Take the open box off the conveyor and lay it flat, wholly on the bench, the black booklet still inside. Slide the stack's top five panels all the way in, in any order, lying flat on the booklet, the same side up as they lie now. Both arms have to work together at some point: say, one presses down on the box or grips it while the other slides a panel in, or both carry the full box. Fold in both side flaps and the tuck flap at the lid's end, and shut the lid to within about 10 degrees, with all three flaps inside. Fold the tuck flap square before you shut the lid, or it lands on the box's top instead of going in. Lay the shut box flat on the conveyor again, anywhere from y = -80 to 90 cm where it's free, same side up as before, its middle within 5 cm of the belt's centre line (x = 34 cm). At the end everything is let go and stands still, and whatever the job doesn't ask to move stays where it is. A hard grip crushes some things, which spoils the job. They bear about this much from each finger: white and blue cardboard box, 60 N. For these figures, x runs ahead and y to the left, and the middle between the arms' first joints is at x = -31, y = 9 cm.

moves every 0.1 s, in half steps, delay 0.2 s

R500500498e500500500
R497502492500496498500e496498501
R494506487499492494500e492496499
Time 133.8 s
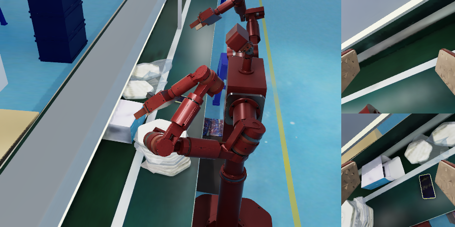C535 R536705760421560510544544579074e614704805 L476707548425566509542536583074e497710506

R489510481501490492500e488492500
R487512478501486492500e484492500
R486514472499482490500e482494501
R483518466498480488500e476490499
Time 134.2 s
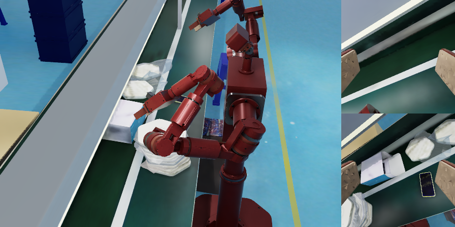C535 R535706758422563507541542581074e613704805 L476707548425566509542536583074e497710506

R480520460498478486500e470488500
R480520456498476484500e465490499
R479522452496472484500e462494499
R478526446494470485500e460500502
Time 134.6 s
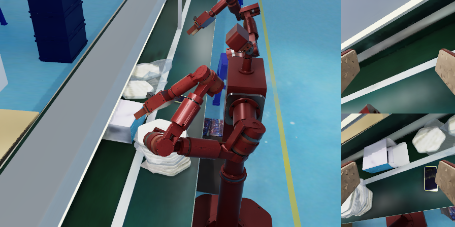C535 R530710750429570493530539587074e607703805 L476707548425566509542536583074e497710506

R478528445492470483500e456502500
R478526443488468484500e454506500
R476528441486468486500e452514501
R478528441484468486500e450518501
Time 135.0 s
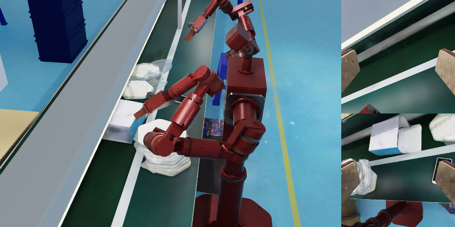C535 R525716738441577475514541590074e598702805 L476707548425566509542536583074e497710506

R478528441480468485500e448524501
R476526443478470487500e447530499
R476528443474472487500e449538499
R474526445472474488500e451544499
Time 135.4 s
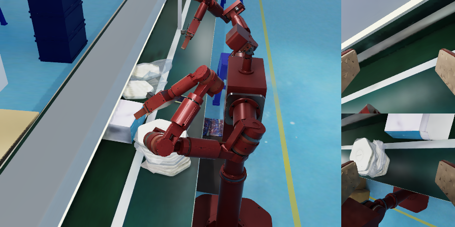C535 R520721726458577452496551586074e588707805 L476707548425566509542536583074e497710506

R471526452470476490500e455550498
R470522456469480492500e461556497
R468524462466484491500e465562497
R465526469464486491500e471568496
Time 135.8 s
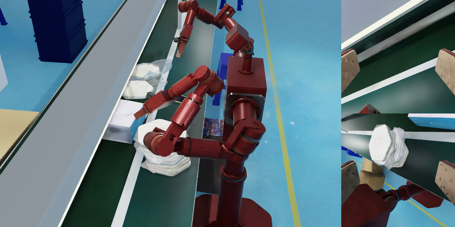C535 R514726715474567430484568571074e578717805 L476707548425566509542536583074e497710506

R462526475465492493500e479570495
R459530482463496493500e487574494
R456532490465500495500e493574493
R455540498467504493500e501576492
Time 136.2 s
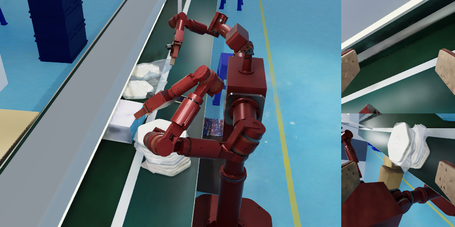C535 R507731708483547413481585549074e572731804 L476707548425566509542536583074e497710506

R454542506469508494500e509574491
R456548514471512496500e515572490
R456552520471514496500e523568489
R459558526475516493500e527564488
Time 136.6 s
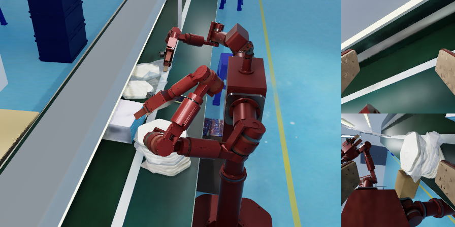C535 R497739709480525405485595528074e573747802 L476707548425566509542536583074e497710506

R464562529479518493500e531560488
R467564535481520493500e535554489
R471566538483520492500e537550489
R477568538485520494500e537544489
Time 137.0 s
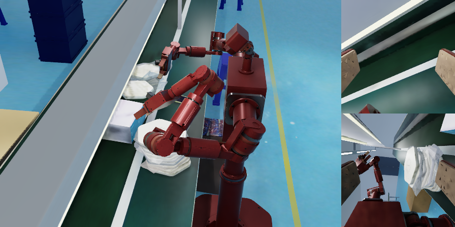C535 R488752715469509405490599513074e579760800 L476707548425566509542536583074e497710506

R483568537487520494500e537538489
R487562536491518493500e535532489
R489558534493516493500e531528490
R492552531495514495500e527524492
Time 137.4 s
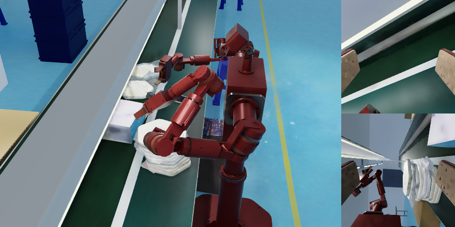C535 R484766723455502411495600505074e586769798 L476707548425566509542536583074e497710506

R495544525495512495500e525518492
R497534521495510495500e520514495
R498526514497508496500e516510496
R499514508e508506497
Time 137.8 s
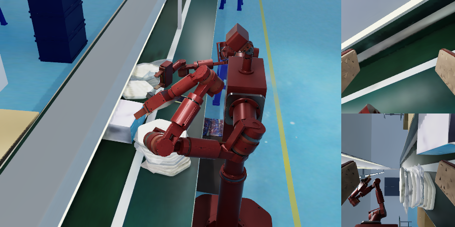C535 R483776729447501415499600502074e592773796 L476707548425566509542536583074e497710506

R498504502e502502500
hold
hold
hold
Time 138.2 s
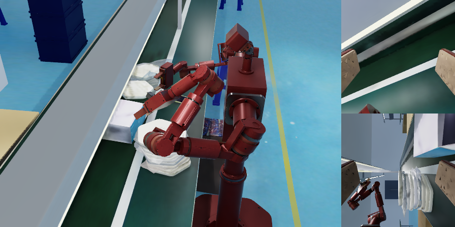C535 R482778731444501417499600502074e594775796 L476707548425566509542536583074e497710506

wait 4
R496500503500500502500e497506496
R487498506503500508500e490518487
R475496508506502513500e478534473
R461496511508504515500e466546460
R450502515510504515500e452554446
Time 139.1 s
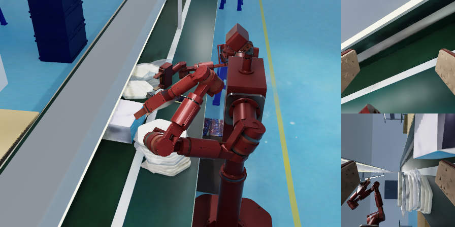C535 R480779732444500417496600503074e592778793 L476707548425566509542536583074e497710506

R444510516508504515500e440556434
R441522512507506509500e435554424
R440530506502506502500e430548417
R443538496497504496500e427538411
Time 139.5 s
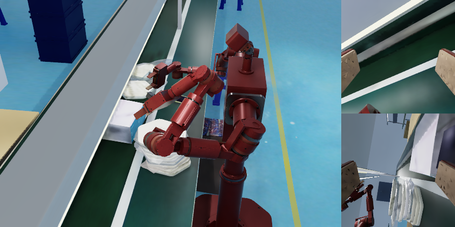C535 R469781735441500419486598510074e581788781 L476707548425566509542536583074e497710506

R451544481495500491500e427526411
R461544465492496487500e432518415
R470538458490494485500e441508423
R479532454488494486500e452504434
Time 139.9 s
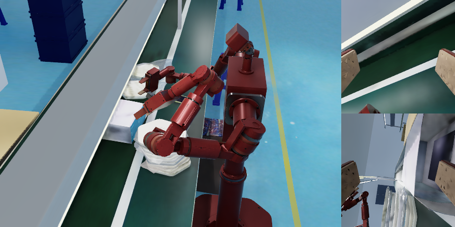C535 R458790734439501420490599509074e567796763 L476707548425566509542536583074e497710506

R486520460490494489500e465500450
R492512473493496493500e478498471
R499502490e492498489
hold
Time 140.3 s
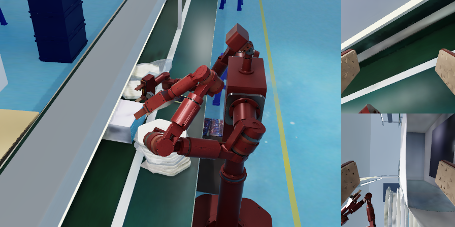C535 R454796726443501418499600502074e557797751 L476707548425566509542536583074e497710506

hold
hold
hold
R495506491500500500476
R487512482500500500476
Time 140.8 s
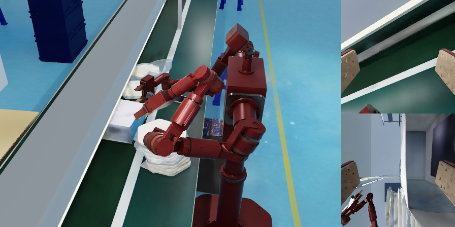C535 R454796725443501418500600501074e556797749 L476707548425566509542536583074e497710506

R485512480500500502493
R487510478
R487510478
R487510482
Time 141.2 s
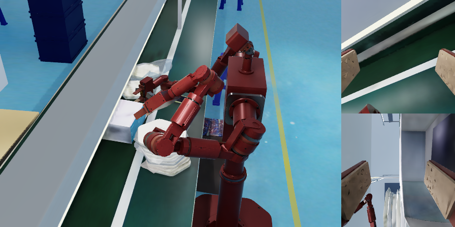C535 R451798722443500418500600500051e555797747 L476707548425566509542536583074e497710506

R487506480
R485504478
R485504478
R485502478
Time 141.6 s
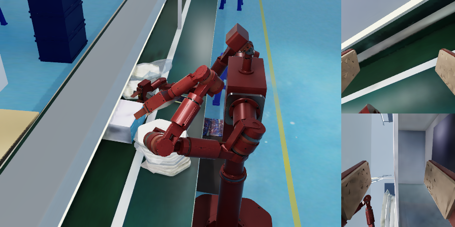C535 R448800717443500418500600500051e553796745 L476707548425566509542536583074e497710506

R487502478
R487502478
R492502487
R497500496500500500460
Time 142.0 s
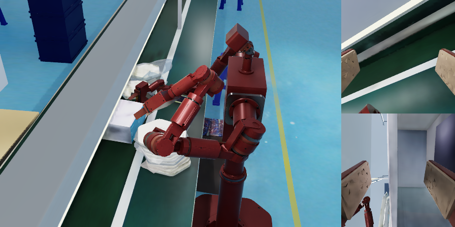C535 R445801713443500418500600500051e551795742 L476707548425566509542536583074e497710506

R500500500500500500460
R500500500500500500475
R500500500500500500486
hold
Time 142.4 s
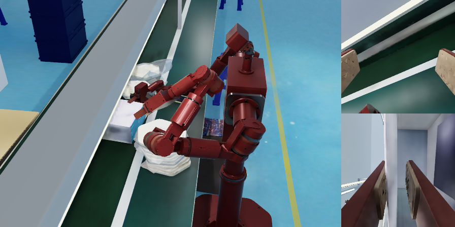C535 R445801711443500418500600500008e550795741 L476707548425566509542536583074e497710506

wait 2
R500488500
R500476500
R500472500
R500472500
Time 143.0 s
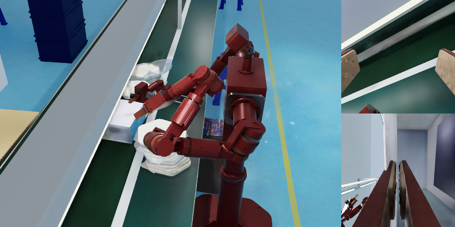C535 R445800711443500418500600500002e550795741 L476707548425566509542536583074e497710506

R500474500
R500474500
R500472500
R500478500
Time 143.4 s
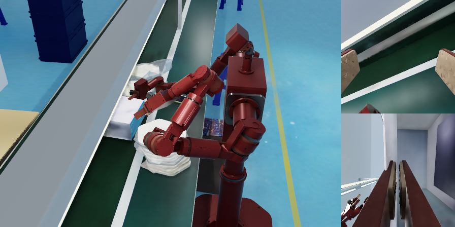C535 R445794711443500418500600501002e551795741 L476707548425566509542536583074e497710506

R500490500
hold
hold
hold
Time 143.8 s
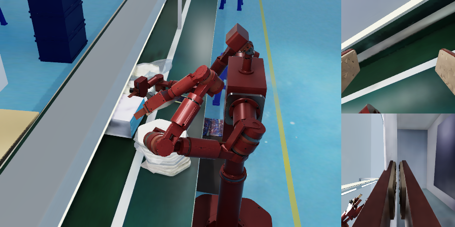C535 R445791711443501418500600501002e551795742 L476707548425566509542536583074e497710506

R512500498 L503512504507502495472
R524500499 L505522507514502488472
R526500498 L507526509516502486492e514514458
R520504497 L505518507513502490500e521504449
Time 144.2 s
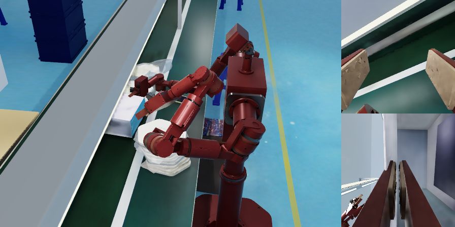C535 R446790711443500418500600501002e552796742 L476709549427567512543532584051e497712505

R520502497 L505518503513502490500
R526502498 L505524507516504488500
R528500498 L505526509516504486500
R520500497 L505520505510502488500e513516474
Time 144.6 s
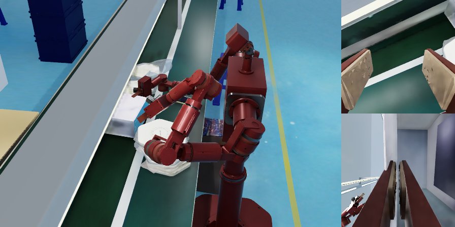C535 R451790710443500418500600501002e556799741 L478713551434572521548519586047e500715498

R520502499500498500499 L505520507513502490500e514518472
R526502500 L507524507516502488500
R528502500 L507526507516504486500
R520502499500498498499 L505518505513502490500
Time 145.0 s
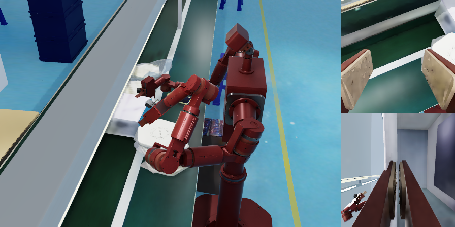C535 R456790710444500417500600501002e560802741 L479718552441575531551505586047e501720494

R520504501 L505518507513502490500
R526502500 L505524509514504488500
R528500500500498500499 L505526509516502486500
R520502501 L505518505512502488500
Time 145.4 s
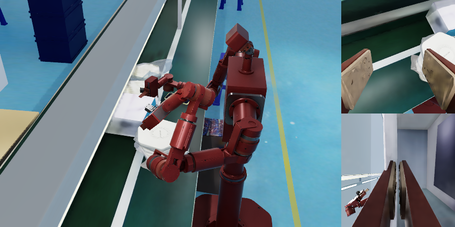C535 R461790710445501417500600501002e564804741 L480722554448575540552491585047e502727492

R520502501 L505520505513502490500
R527502502500496500499 L507524509514502488500
R527504502 L507526509516504486500
R518502501 L505518505513502490500
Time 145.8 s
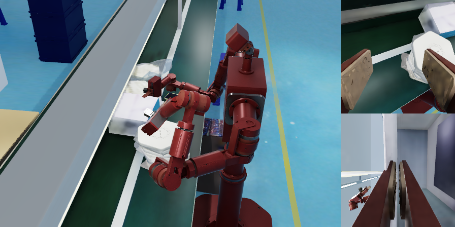C535 R466791710446501416500600501002e568805741 L481727556456575549552477582047e504735489

R520502501 L505520505512502488500
R527502502500498500499 L505524509516504486500
R529502504500496498499 L505526509516504486500
R521500503 L505518505511502490500
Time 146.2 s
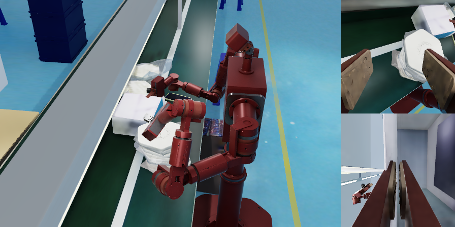C535 R470791710447501415500600501002e571807742 L483731557463573557551465578047e506742488

R520502501 L505520505511502490500
R524502501500498500499 L507524509516502488500
R527502502 L507526509518502485500
R520502501500498500499 L505520505510502488500e511538507
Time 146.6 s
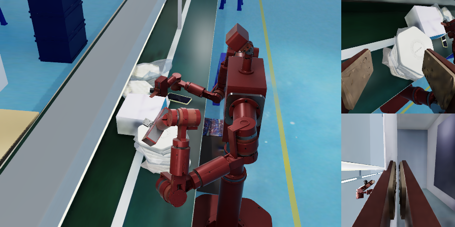C535 R476791711449501414500600501002e575808743 L484736559471569567549451572047e509752487

R520502501 L505518505511502490500e509536509
R527502502500498500499 L507524509516504488500
R527500502 L507528509516504486500
R520502501500498500499 L505520507512502488500
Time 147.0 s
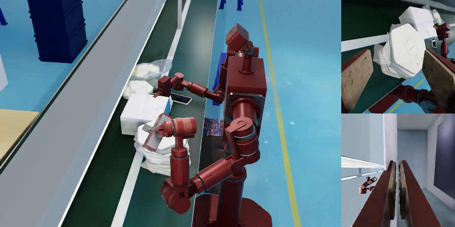C535 R481791711450501414500600501002e579809743 L485740560478563574545439565047e513761487

R520502501 L505518507512502488500
R526502500498498500499 L507524509514504488500
R528502500 L507526509516504486500
R520502501 L505518505512502488500
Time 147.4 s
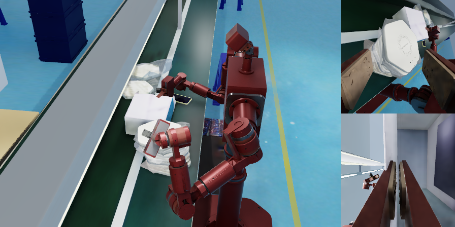C535 R486791711451501413500600501002e583810744 L486745562485557581541429557047e517769488

R520502499 L505518505513502490500
R524502499500498498499 L505524509516502488500
R528502500 L507526509516504486500
R520500501 L507518507513504490500
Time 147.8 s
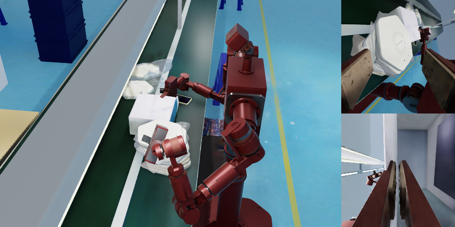C535 R491792711452500412500600501002e587811743 L487749564491548587535420548047e522777489

R520502499 L505518507513502490500
R526502498 L505522507514502486500
R528502500 L507524509516504486500
R520504499 L505518507513502490500
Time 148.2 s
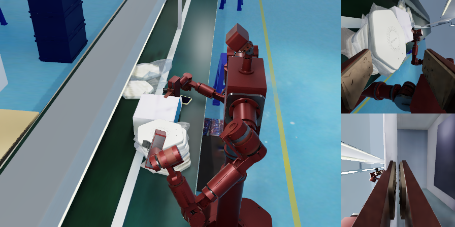C535 R496792711452501412500600501002e591811743 L489753565497539592528412538047e528785492

R520502499 L505518507513502490500
R526502498 L507522507516504488500
R528502498500498500499 L507524509516504486500
R520502499 L505518507512502488500
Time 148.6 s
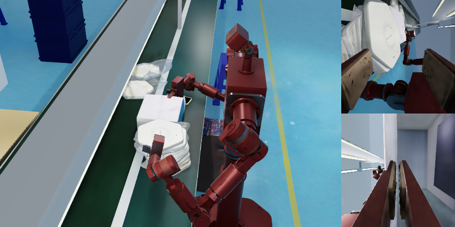C535 R501792711452501412500600501002e596812743 L490758567502529596521406528047e533791495

R518502499 L505518507513502490500
R524502499 L505522509514502488500
R526502498 L507524509516502486500
R520502499 L507520507513502490500
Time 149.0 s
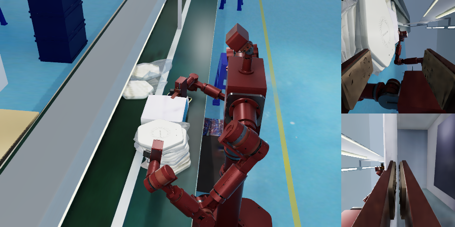C535 R506793711453501412500600501002e600812742 L491762568506518598513402517047e539796499

R516502498 L505520509509502493500
R516502498 L504522512507502493500
R514500500 L504524514507502493500
R514500500 L504524514507502495500
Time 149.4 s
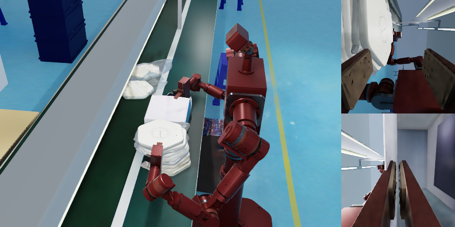C535 R510793711453501412500600501002e604813741 L492766570509509599507401509047e543800502

R516502498 L504524512507502495500
R516502498 L504524512507502493500
R510500501 L503518510505500495500
R510500501 L504518512
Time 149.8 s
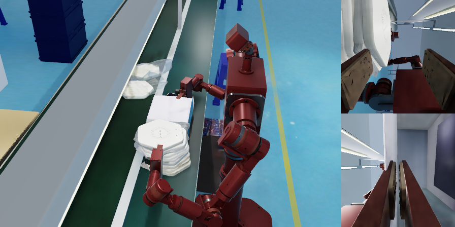C535 R514793710453501412500600501002e607813741 L493772573511503599502400503047e547804506

R512502498 L502522516
R512502498 L502522516
R512500500 L502522514
R512500500 L502524514
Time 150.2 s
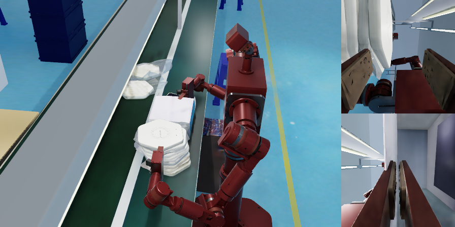C535 R516793710453501412501600501002e609813740 L494776576510500599501400500047e550805509

R512500498 L502524516
R512502498 L502522516
R510502499 L502520514
R506512499e500502486 L501512508
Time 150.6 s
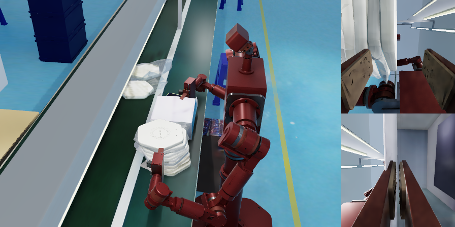C535 R519793710453501412501600501002e611812739 L494781579510500599501400500047e552807511

R502524500e500502484 L500504502
R500526500
R500524500
R500514500500500500539
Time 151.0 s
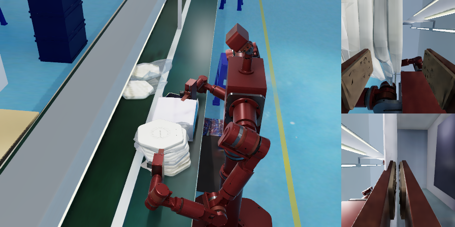C535 R520796710453501412500600501002e612813737 L494783580510500599500400500047e553807512

R500504500500500500539
R502500500500500500516
hold
hold
